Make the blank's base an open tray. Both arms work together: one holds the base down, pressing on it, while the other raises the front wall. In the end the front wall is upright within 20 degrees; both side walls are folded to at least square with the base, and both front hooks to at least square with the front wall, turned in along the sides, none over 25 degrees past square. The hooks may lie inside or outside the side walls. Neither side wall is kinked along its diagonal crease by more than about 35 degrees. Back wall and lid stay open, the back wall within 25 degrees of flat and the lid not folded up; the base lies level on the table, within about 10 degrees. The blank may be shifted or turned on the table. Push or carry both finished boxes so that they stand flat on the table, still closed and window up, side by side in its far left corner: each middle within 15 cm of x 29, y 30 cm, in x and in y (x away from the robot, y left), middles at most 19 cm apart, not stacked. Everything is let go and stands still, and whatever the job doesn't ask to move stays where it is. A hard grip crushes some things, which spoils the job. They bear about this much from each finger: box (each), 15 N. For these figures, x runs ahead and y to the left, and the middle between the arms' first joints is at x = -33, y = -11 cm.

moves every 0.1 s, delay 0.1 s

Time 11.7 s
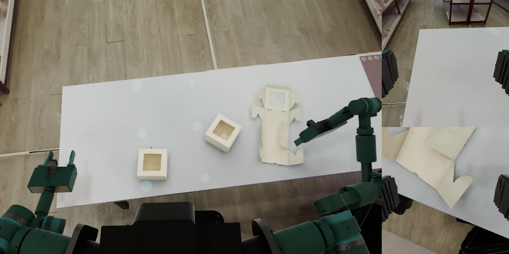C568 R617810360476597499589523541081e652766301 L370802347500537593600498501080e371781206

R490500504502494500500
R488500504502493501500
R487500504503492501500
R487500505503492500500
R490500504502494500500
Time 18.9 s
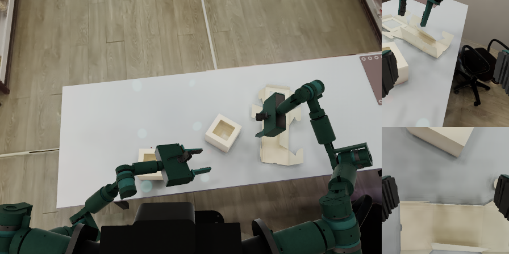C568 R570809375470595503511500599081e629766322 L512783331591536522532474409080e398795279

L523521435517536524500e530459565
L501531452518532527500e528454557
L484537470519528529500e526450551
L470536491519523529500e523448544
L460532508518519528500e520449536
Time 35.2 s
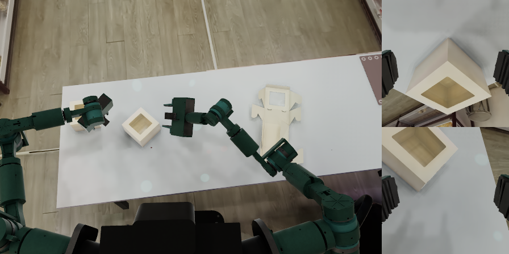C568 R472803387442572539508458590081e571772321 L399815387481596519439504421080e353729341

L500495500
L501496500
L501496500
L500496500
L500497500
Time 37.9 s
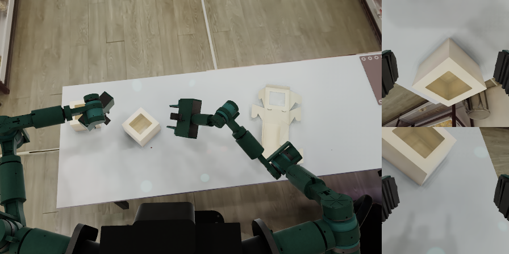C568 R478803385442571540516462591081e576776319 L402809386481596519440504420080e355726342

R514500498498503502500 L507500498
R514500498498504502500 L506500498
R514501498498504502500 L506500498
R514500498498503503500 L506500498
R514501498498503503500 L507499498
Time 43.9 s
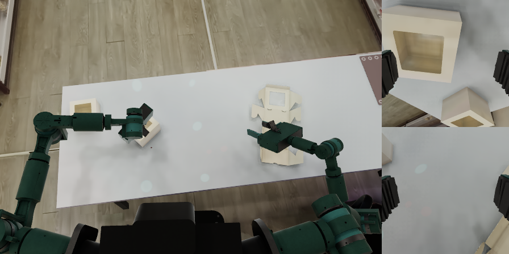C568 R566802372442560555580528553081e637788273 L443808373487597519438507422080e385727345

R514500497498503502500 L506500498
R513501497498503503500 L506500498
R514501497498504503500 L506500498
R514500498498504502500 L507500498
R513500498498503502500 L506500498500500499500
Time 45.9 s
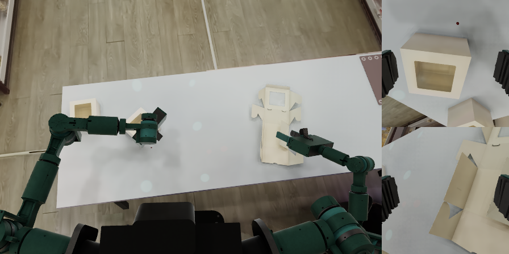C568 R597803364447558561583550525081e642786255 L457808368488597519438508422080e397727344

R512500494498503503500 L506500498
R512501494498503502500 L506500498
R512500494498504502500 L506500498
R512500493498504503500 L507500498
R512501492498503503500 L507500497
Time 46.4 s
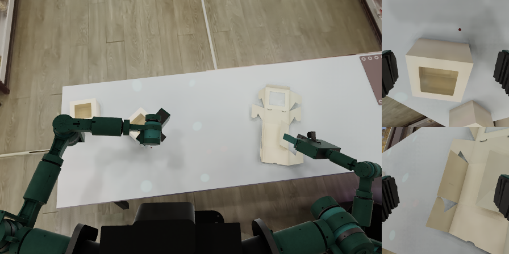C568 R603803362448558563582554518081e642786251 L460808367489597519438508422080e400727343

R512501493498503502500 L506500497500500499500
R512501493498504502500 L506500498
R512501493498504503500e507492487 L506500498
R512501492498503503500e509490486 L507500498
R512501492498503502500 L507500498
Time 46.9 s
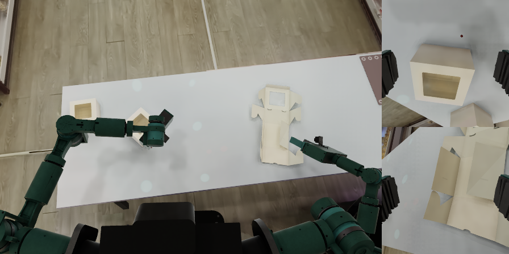C568 R609804357449558563580560509081e642784244 L463808366489597520439509422080e403727342

R511500492498503502500 L506500498
R511501492498503502500 L506500498
R511501492498504502500 L507500498
R511501491498504503500e508489485 L507500498
R511501491498503503500e510487484 L506499498500501499500
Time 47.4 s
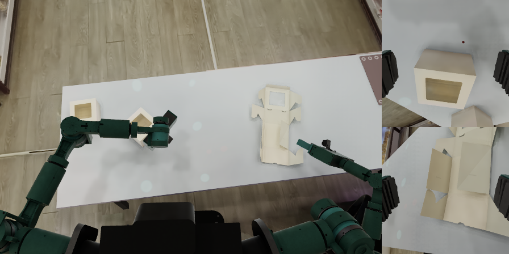C568 R616804353451558565577563502081e644782239 L467808365489598519439509421080e407727341

R511501491498503502500 L506500498
R511501491498504502500 L506500498
R511501492498503502500 L506500498
R506500496e510488491 L504500499
R505500496499502502500e511486489 L503500499
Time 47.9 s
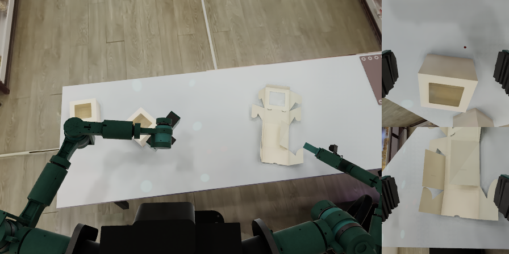C568 R622804349452559565575566495081e646778233 L470808364490598519438509422080e409727340

R508501494499503502500 L504500499
R508501494499502502500 L504500498
R507500495499502501500 L504500498
R506500495499502501500e507490492 L504500499
R505500495499502501500e508489492 L503500499
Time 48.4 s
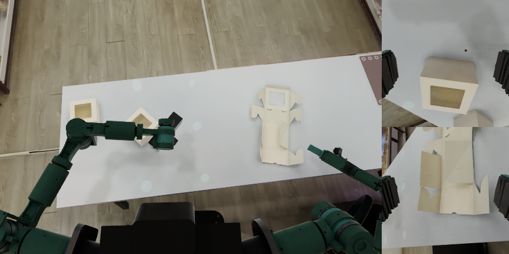C568 R625804347453558566573568491081e648774230 L472808363490598519438509422080e411727340

R505501495498501501500 L503500499
R505500497499501501500 L503500499
R504500497500501501500 L502500500
R504500497499501501500 L502500500
R503500497 L502499499
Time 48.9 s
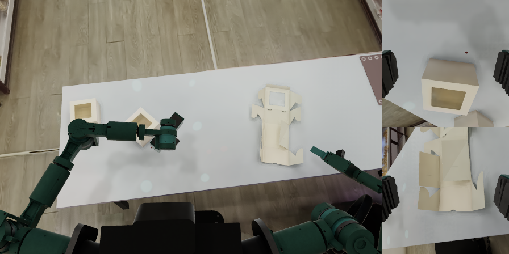C568 R628804344453559566571570488081e650771227 L473808363490598519438509422080e413727339

R503500498500501501500 L502500499
R503500498 L502500499
R503500498500501500500e503494496
R502500498e504494496 L501500500
R502501498499501500500 L501500500500500499500
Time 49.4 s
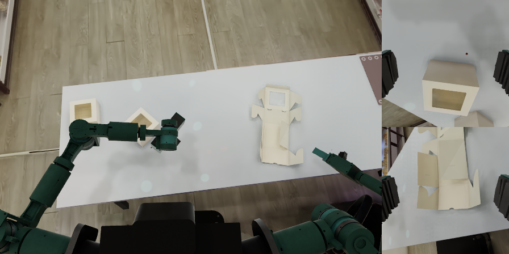C568 R629805343454559567569571486081e650770225 L474808362490598519438509422080e413727339

R502501499 L501500500
R502500499 L501500500
R502500498500501501500 L501500499
R502500499 L502500499
R502500499
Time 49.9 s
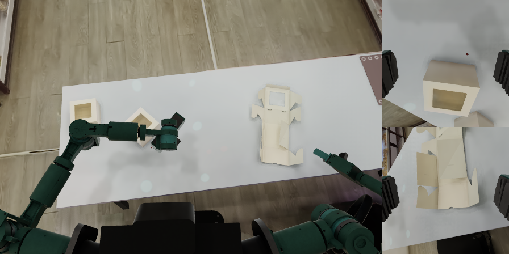C568 R630805342454559567569571485081e650769224 L475808362491598519438510422080e413727339

R502500498
R502500498499500500500 L501500500
R502500499 L502500500
R502500499500501501500
hold
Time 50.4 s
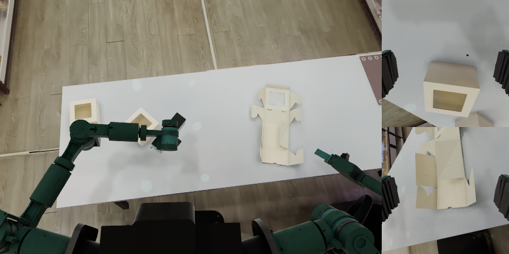C568 R631805341455559567568571484081e650769224 L475808362491598519438510422080e414727338

hold
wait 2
R501504500500500500495 L501506500
R503508500500500500495 L501512500
R504510500500500500495 L500514500
R504510500500500500495 L500514500501500500500
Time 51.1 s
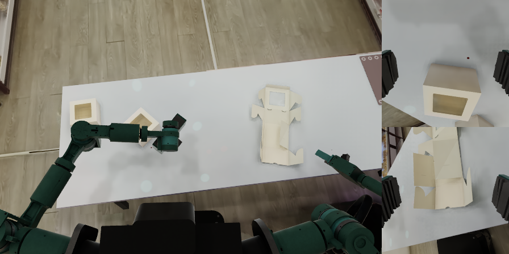C568 R632807341455559567568571483078e650769223 L476810362491598519439510422080e414728338

R504510499500500500495 L500514500
R504510499500500500495 L500514499
R504510500500500500495 L500514500501500501500
R502507500500500500495 L500509500
R501507500500500501495 L500509500
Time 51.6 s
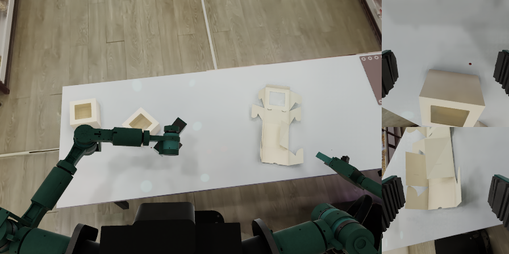C568 R634812341455559567568571483071e649771224 L476818362491597521438511422080e415733336

R501509500500500501495 L499512500
R501510500500500500495 L499514500
R501511501501500500495e500499500 L499514501501500500500
R501511501501500500495e501499500 L499514501
R501510501500500500495 L499514501501500501500
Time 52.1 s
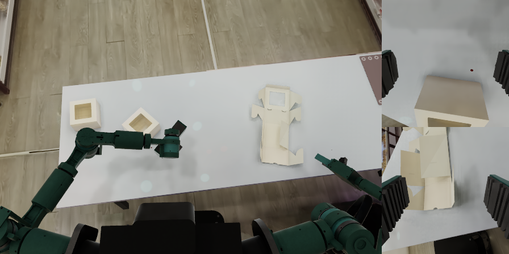C568 R635818341454558567567572484063e647772225 L476825363491597522438511422080e416737335

R501510500500500500495 L499514501
R501506500500500500495 L500508500
R497506502500500501495 L497507502
R494508503500500501495 L493509505501500500500
R493508503500500500495 L492509507
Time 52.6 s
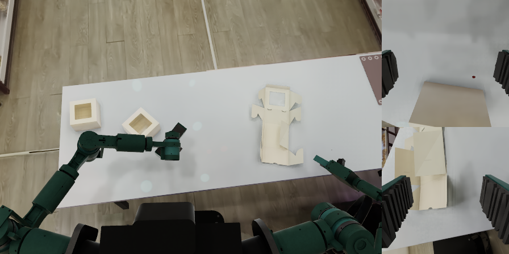C568 R634822341453558567567573484056e647773225 L475830363490597523439512422080e416740334

R494508503500500500495 L492509507
R493509503500500500495 L492509507501500500500
R493509503500500500495 L491509506
R494508503500500500495 L492509506
R494507504500500500495 L491508507501499501500
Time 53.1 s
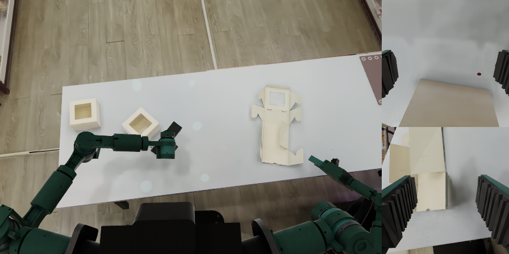C568 R630827343453558567567573484049e644776227 L470835367490597524439513422080e413742334

R493507503500500500495 L490506507
R492508503500500500495 L490505508
R492508503500500500495 L490505509
R493507503501500500495 L490504508
R494506503501500500495 L491504507501500501500
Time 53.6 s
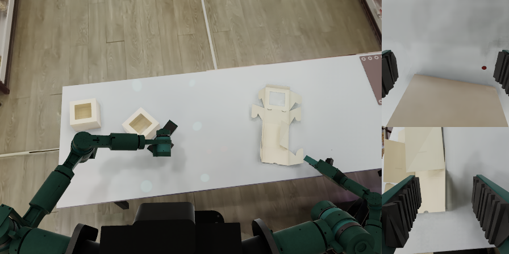C568 R626830344453558567567573484042e642778228 L465838371489596525439513422080e410744335

R495506503500500500495 L492504507
R495505502500500500495 L493504506
R497503501500500500495 L495502504
R497504502500500500495
R495505502500500500495
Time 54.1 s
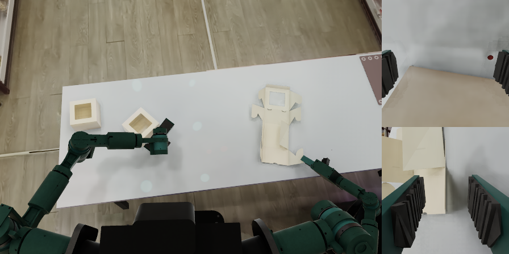C568 R624833346453557567567573484035e640780229 L462840374488596526439513422080e408745336

R495504502500500500495
R496504502
R496504502
R497503501
R497503501
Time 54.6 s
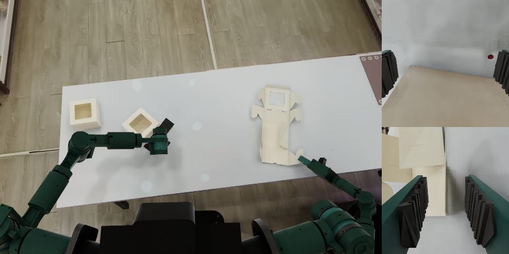C568 R622835347453557567566573484030e639781230 L462840374488596526439513422080e408745336

R497503501
R497503501
R498503501
R499502501
R498502501
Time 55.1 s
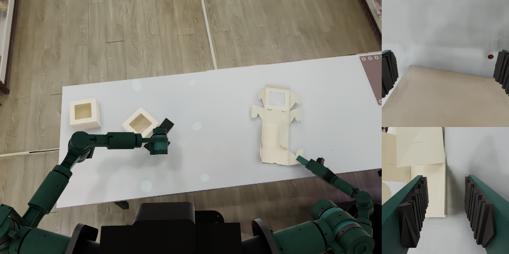C568 R620837347453557567566573484030e638782230 L462840374488596526439513422080e408745336

R498502501
R499502501
R499502501
R498501500
R498501500
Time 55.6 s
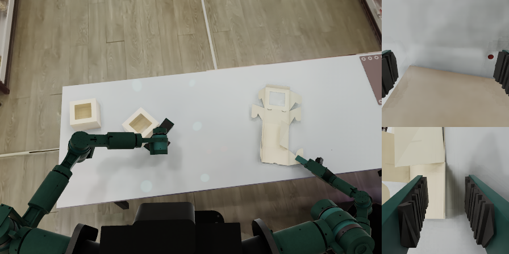C568 R620838348453557567566573484030e637783231 L462840374488596526439513422080e408745336

R499502501
R499502501
R498501501
R498502501
R499502500
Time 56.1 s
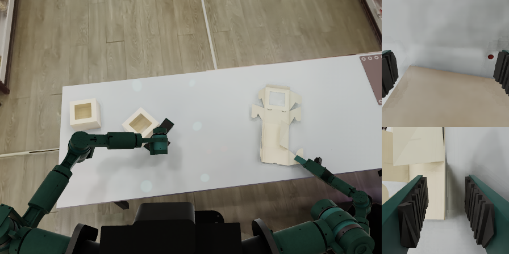C568 R619838348453558567567573484030e637783231 L462840374488596526439513422080e408745336

hold
hold
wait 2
R500500500500500500495 L495500503
R500500500500500500495 L491500507
R500500500500500500495 L489500509501500500500
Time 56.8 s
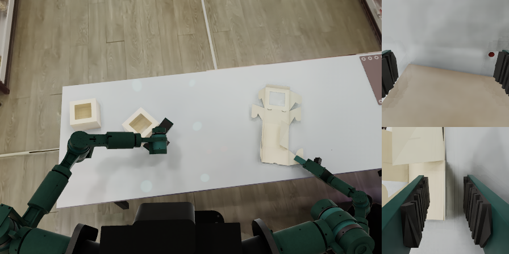C568 R618839348453557567567573484028e636783231 L460840375488596526439513422080e406745336

R500500500500500500495 L489500508
R500500500500500500495 L490500508
R500500500500500500495 L490500508
R500500500500500500495 L490500508
R500500500500500500495 L489500509
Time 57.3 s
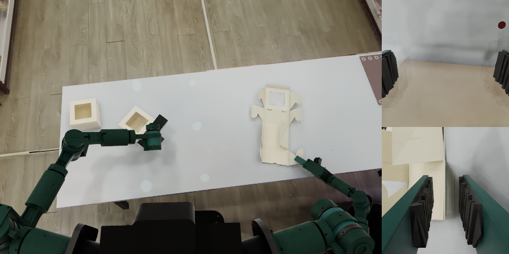C568 R618839348453557567567573484021e636783231 L454840379488596526439514422080e402745337

R500500500500500500495 L489500509
R500500500500500500495 L489500508
R500500500500500500495 L489500508
R500500500500500500495 L491500507
R500500500500500500495 L491500507
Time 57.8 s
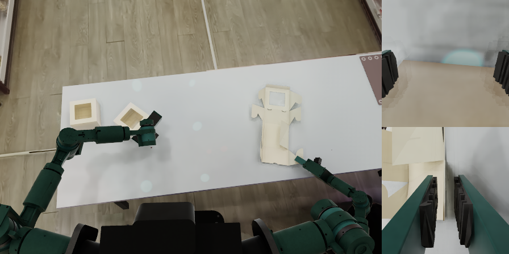C568 R618839348453558567567573484014e636783231 L448841384487596527439514422080e398744339

R500500500500500500495 L490500508
R500500500500500500495 L489500509
R500500500500500500495 L489500509
L489499509
L490500508
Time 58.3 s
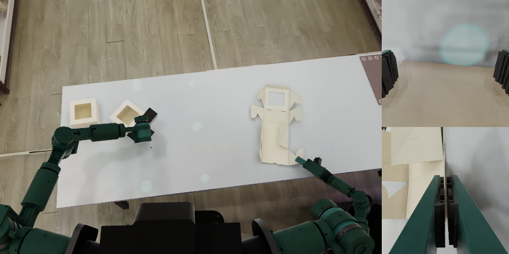C568 R618839348453558567567573484003e636783231 L443841387488596527438514422080e394744340

L492500507
R500500500500500500508 L491500507
L490500508
L489500509
L489500509
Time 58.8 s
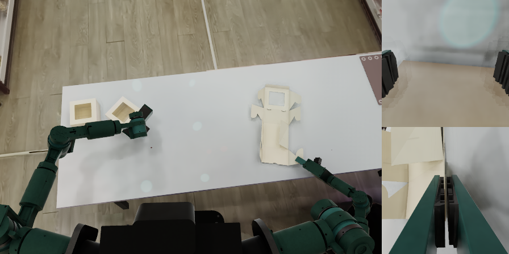C568 R618839348453558567567573484003e636783231 L438841392488596527438514422080e390744340

L489500508
L489500508
L492499507
L492499507
L490500508
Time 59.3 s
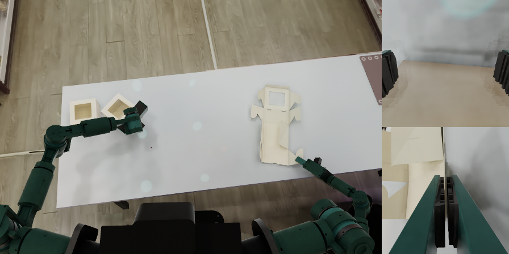C568 R618839348453558567567573484003e636783231 L432841396488596527438514422080e387743341

L489500509
L489500509
L489500508
L490500508
L492500507
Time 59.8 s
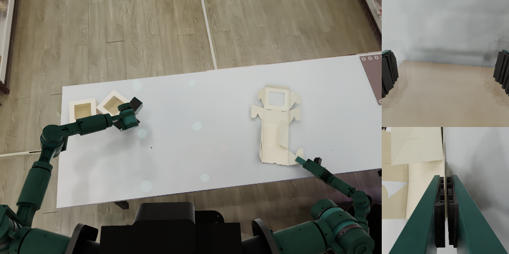C568 R618839348453558567567573484003e636783231 L427841401488596527438514422080e385743341

L501500499
L509500493
L510499492
L506499495
L504495496
